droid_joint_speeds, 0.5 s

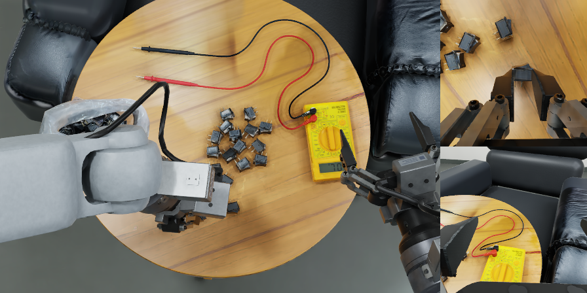R joints -101 75 32 128 12 -13 -2, 418 -211 164, 95 15 -27, 15 -99 -1, 98. L joints -31 -56 97 -109 -48 32 26, 338 42 35, -7 -28 -96, -98 22 1, 20. Camera 170 28 1112, 24 -2 -97, -10 -99 0

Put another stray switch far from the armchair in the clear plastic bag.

[0.00, 0.00, 0.00, 0.00, 0.00, 0.00, 0.00, 0.00, -0.16, 0.23, -0.07, -0.10, -0.66, 0.30, -0.42, 1.00]
